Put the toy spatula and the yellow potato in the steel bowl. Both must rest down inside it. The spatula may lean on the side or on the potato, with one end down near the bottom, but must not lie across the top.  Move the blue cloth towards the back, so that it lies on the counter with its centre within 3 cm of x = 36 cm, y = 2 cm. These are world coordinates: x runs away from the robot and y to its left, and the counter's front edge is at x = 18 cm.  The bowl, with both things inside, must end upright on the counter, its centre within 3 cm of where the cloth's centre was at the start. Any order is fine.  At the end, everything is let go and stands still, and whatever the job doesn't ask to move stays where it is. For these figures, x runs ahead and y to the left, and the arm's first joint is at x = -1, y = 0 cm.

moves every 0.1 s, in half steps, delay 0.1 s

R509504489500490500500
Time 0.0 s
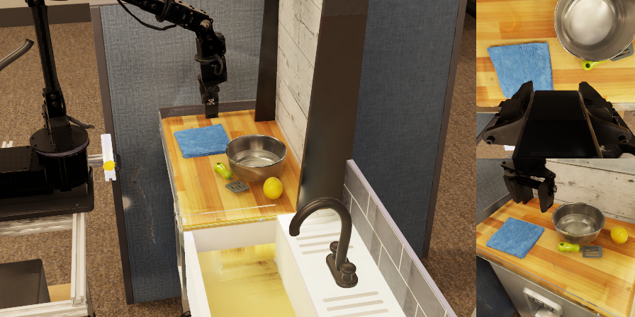C532 R487644520507600503484498599050

R516508482500478500500
R540516452497454501500
R558526430496434502500
R572534408496424502500
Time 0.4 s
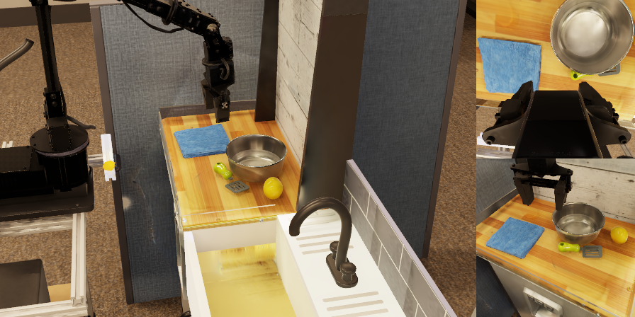C532 R492644514507600503458500591050

R578536398498418503500
R580538394497418505500
R578540393494418506500
R558556418497438505500
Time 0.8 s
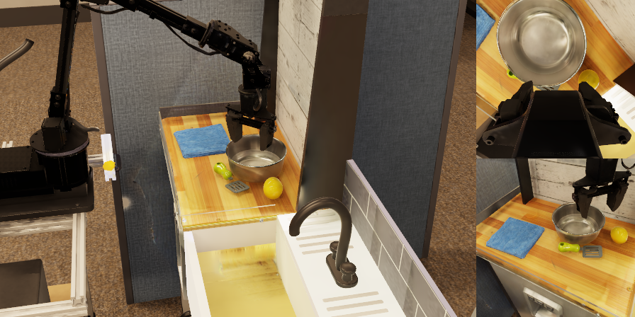C532 R508649496504600502412503547050

R540574443498458503500
R519572474499478502500
R507560493
R500534500
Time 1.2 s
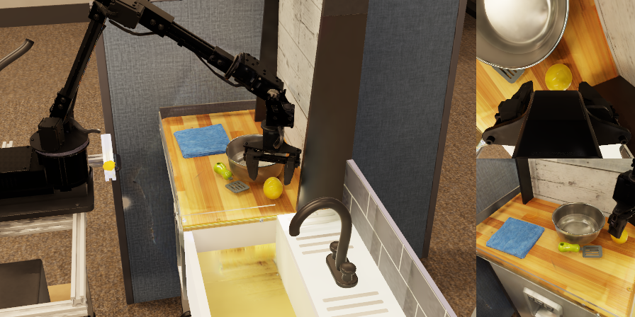C532 R515661486501600501403501525050

R499516502
R499510502
R499508502
R501508503
R501508503
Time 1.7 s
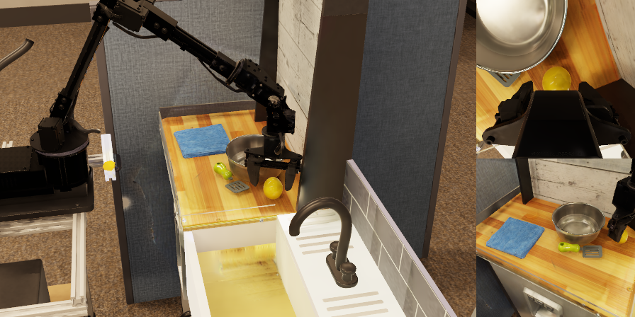C532 R515663486501600501403501524050

R499506502
hold
hold
hold
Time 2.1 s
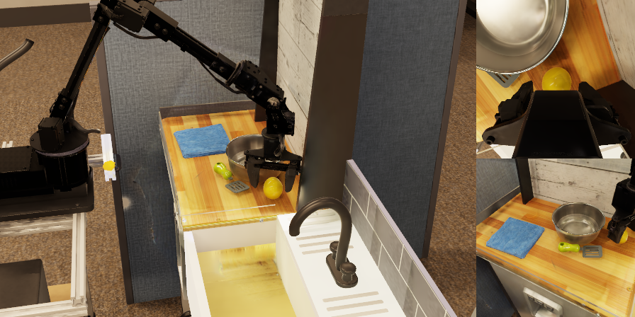C532 R515663486501600501403501523050

hold
R501508506
R502518508
R501524510
R500526512
R501514510501500503470
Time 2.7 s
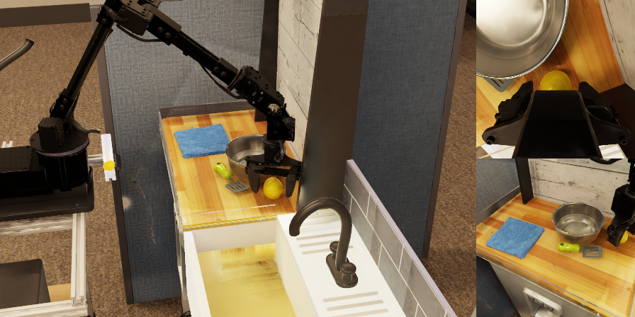C532 R516667486502600501403502523050

R499506509501500503470
R500500507500500500482
R499498506500500500494
R501498506500500500494
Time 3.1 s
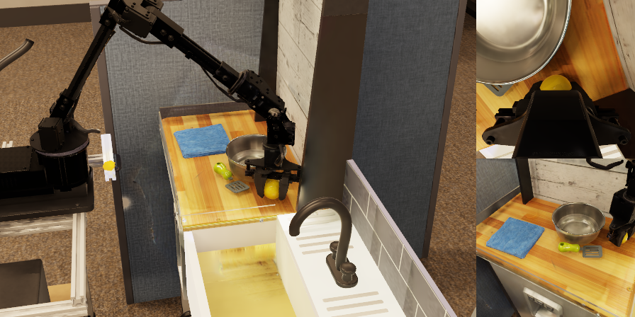C532 R516668486501600501403501523027

R501498506500500500494
R501482506500500500504
R501466506
R499430509
R501392510
R496412556500498496500
R485452599500494496500
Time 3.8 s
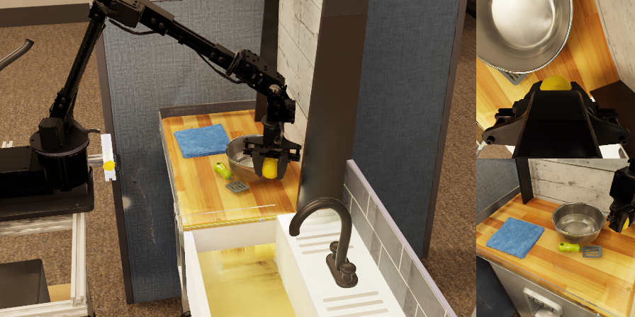C532 R515656489500600502403499524027

R475486623501488498500
R470502623502488501500
R479502586500492500500
R486500557501494498500
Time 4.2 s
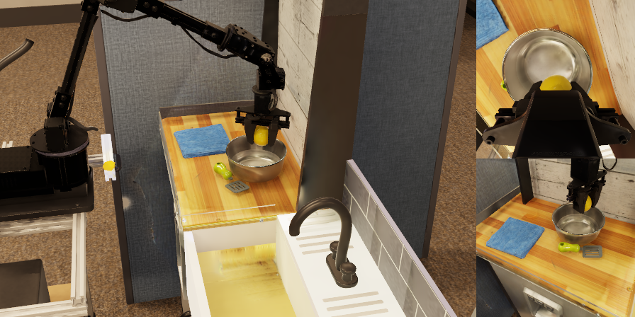C532 R511654510499600502402499519027

R494498525
R499496506
R503494499
R503494499
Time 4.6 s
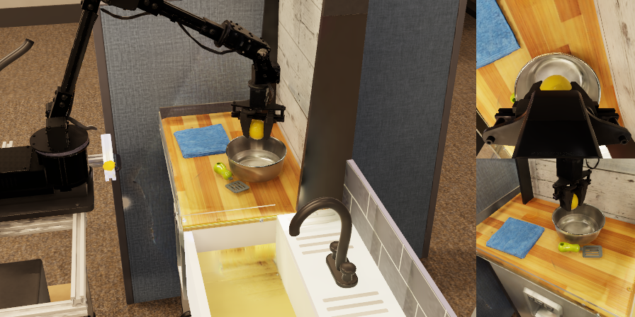C532 R509654514499600502401499517027

R503494499
R501496498
R502496501
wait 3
R500514500
R499528497
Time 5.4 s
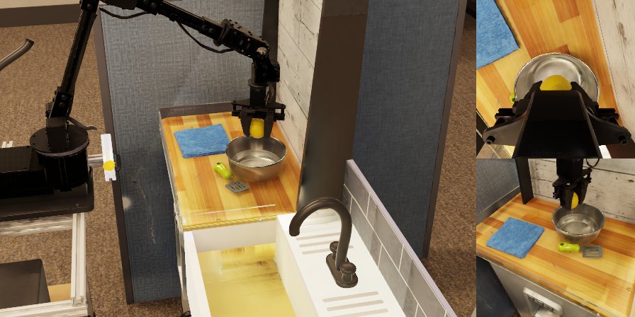C532 R510654515501600502402500517027

R495556497
R495576497
R492570495499500506500
R493552496499500506500
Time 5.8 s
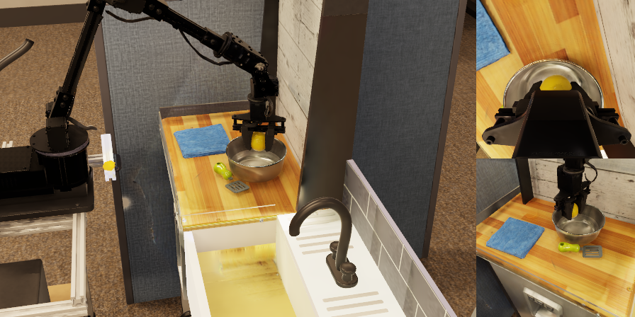C532 R510662514503600502402502518027

R497528498498500503517
R497516498500500504517
R497508498501500503511
R497508498
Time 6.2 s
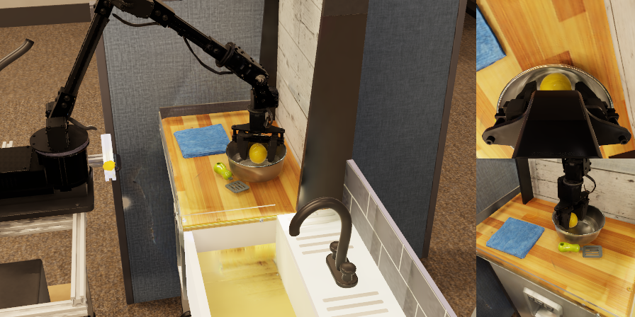C532 R510667514502600502402501518042

R497508498
R497506498
R497506498
R498504499
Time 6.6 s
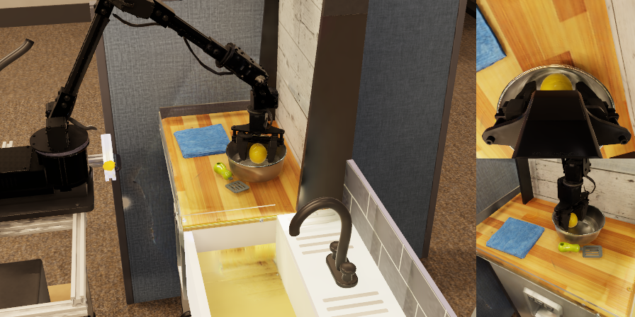C532 R510667514501600502402501518042

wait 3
R500484500
R500466500
R495426504500506500500
R491392511498512499500
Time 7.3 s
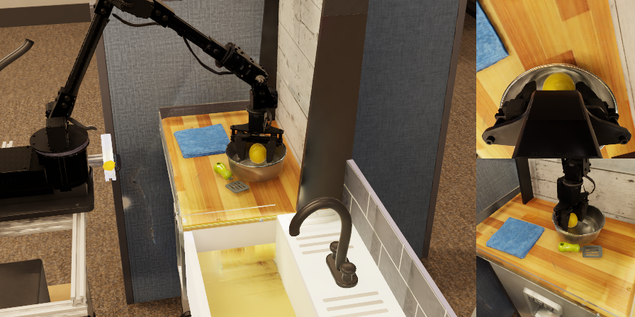C532 R508665514499600502402499518042

R460418546499544494487
R425464578499572494487
R400498600497574501493
R401506603498574499500
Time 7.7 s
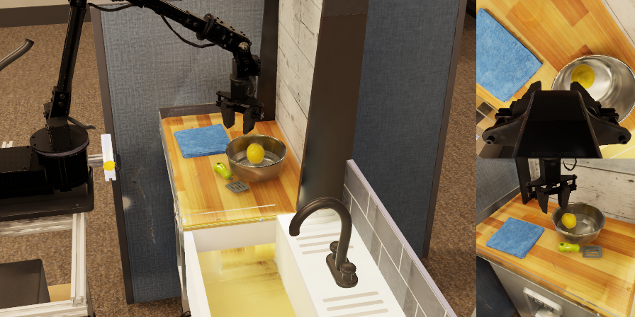C532 R498654523499600501419498559031

R403508600498574499500
R402510597498574499500
R426530574499550497500
R447552552499526497500
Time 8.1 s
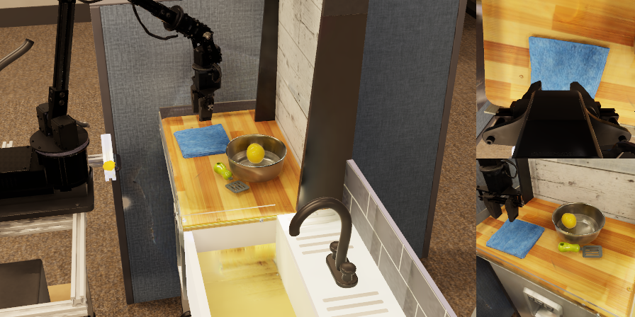C532 R481658542499600501465499594030

R474552524498512499500
R487548506
R498526499
R498510499
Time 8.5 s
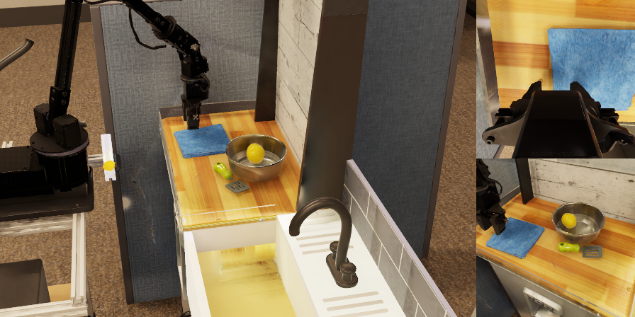C532 R476666546500600501474499596030

hold
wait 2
R499510502
R497522501
R497518498497498501470
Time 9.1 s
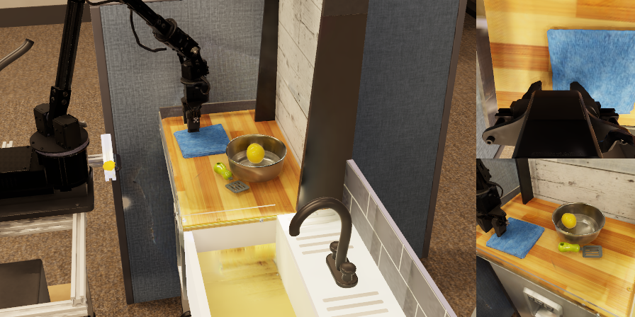C532 R476668546500600501474499596030

R497508498497498501470
R497502501499500502483
R496504500499500502492
R496502500499500502492
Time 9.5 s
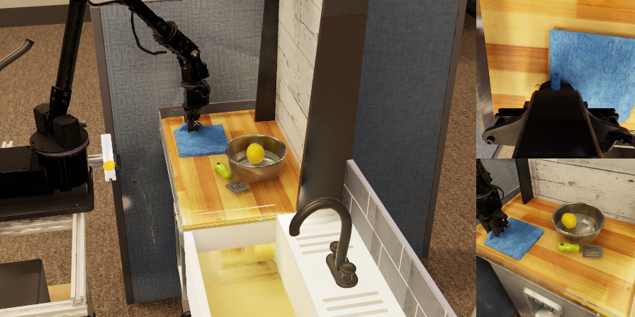C532 R476669546501600500472500596009

R497502501499500502492
R507490500
R517478499
R558482498500504500492
R596486501501508498492
R617494498501512498492
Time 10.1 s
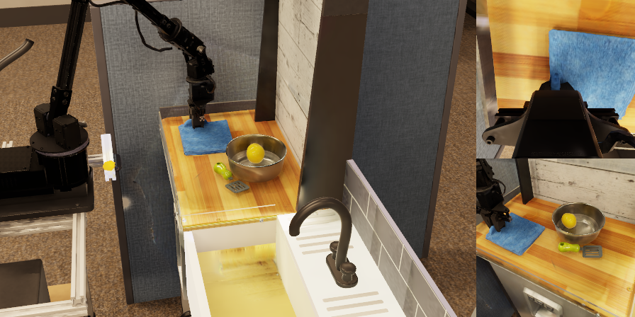C532 R482667548501600500472501596009

R617498493502514501492
R590502492502512501492
R566504489500508500492
R532502490499504502514
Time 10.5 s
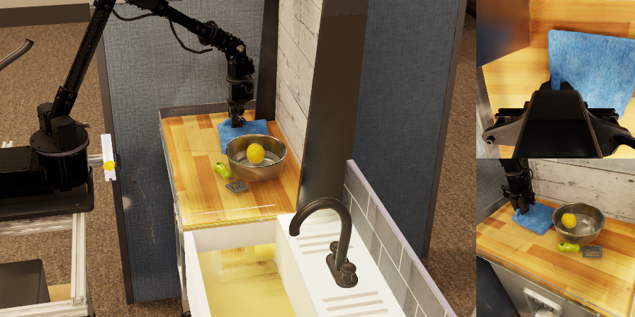C532 R500667548501600500479500598009

R515498491500502500514
R507494493500500500511
R507494493
R507494493
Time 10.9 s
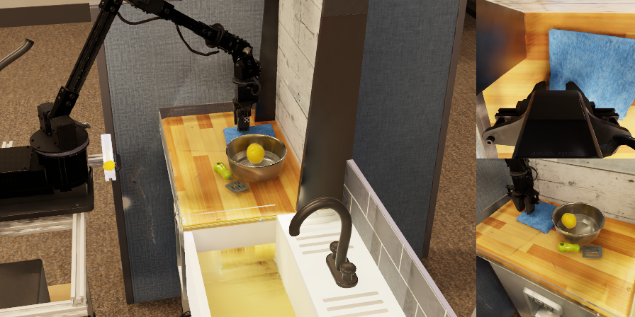C532 R502668548501600500480500598021

R509492494
R506494494
R503496495
hold
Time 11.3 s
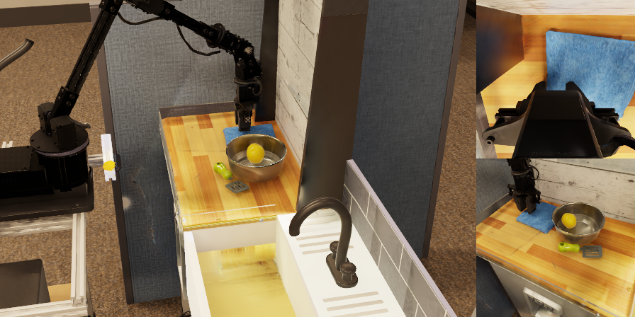C532 R503668547501600500480500598021

hold
hold
R500480500
R501462498
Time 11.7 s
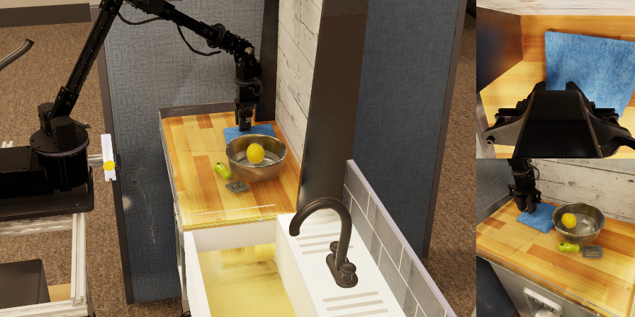C532 R503668547500600499480501598021

R508438465506502499507
R517420431510502499507
R524444385516506501500
R527480359518508502500
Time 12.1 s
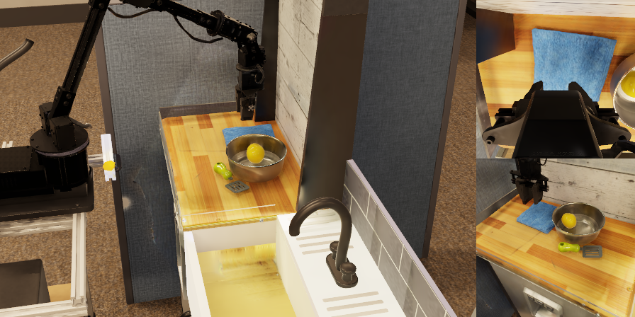C532 R504657539499600503477496597027

R527498347517510503500
R530498349516510501500
R527498354516510501500
R523500357515510502500
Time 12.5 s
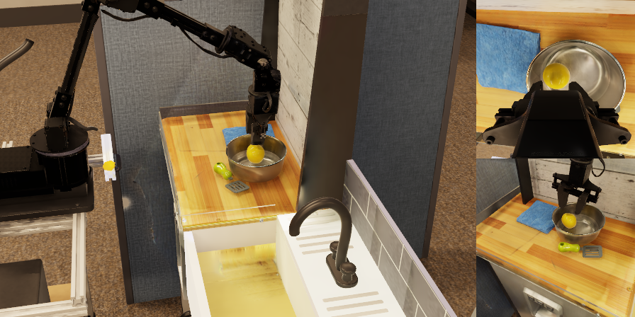C532 R509655511496599515478484596028

R513518407510510504500
R507534455504510500500
R501528491
R501512503
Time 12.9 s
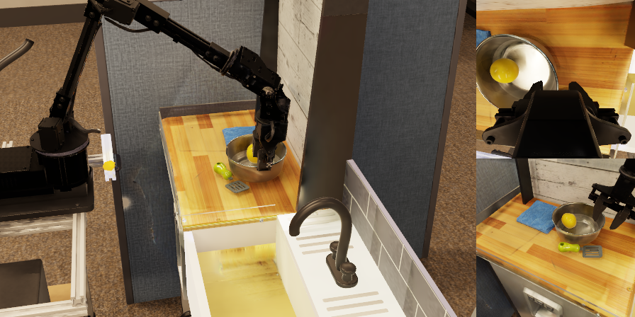C532 R511657495496598521482478596028

R500506504
R501506503
R501506503
R501506503
R498504503
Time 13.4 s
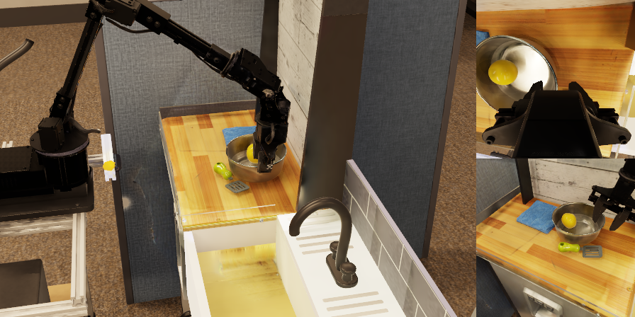C532 R511658495496598521483478596028

R501502503
hold
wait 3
R500512504
R500524512
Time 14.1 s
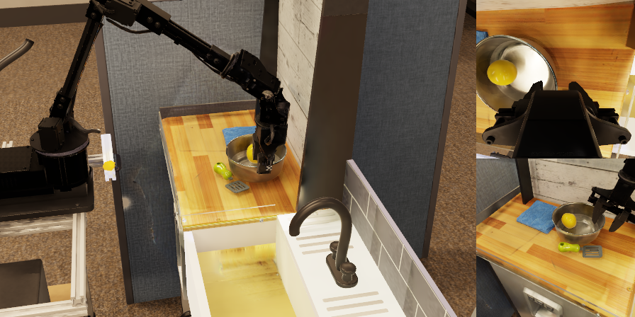C532 R511659495497598521483478596028

R499530513
R497530517
R497518512501498503472
R496508510501498503472
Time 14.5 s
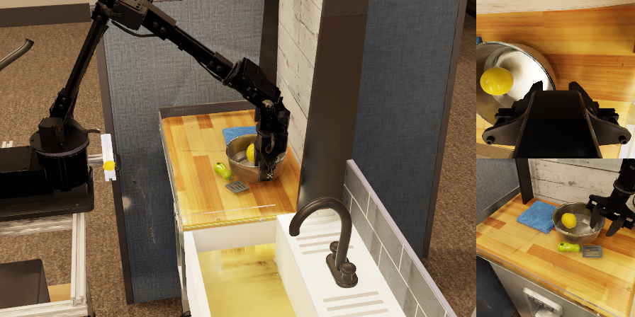C532 R512664496497598522483478596021

R499502506500498500485
R498500503
hold
hold
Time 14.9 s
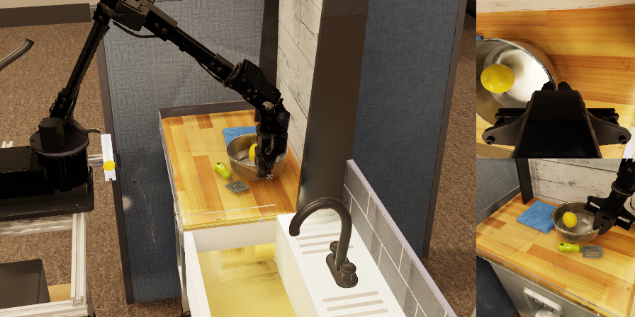C532 R512664497496597523483477596004

R498484503
R497468505
R470460526
R446450549
R429460569
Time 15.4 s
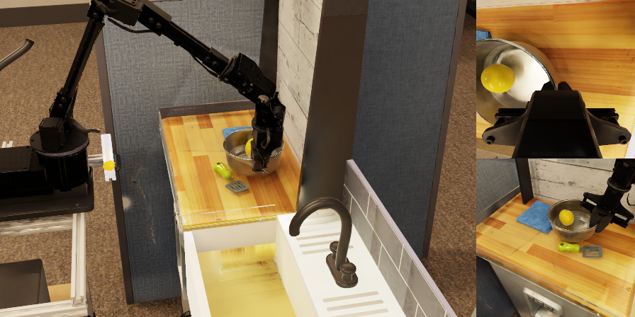C532 R508661500496597522484477596004

R424474577
R419482577
R419482577
R433494569
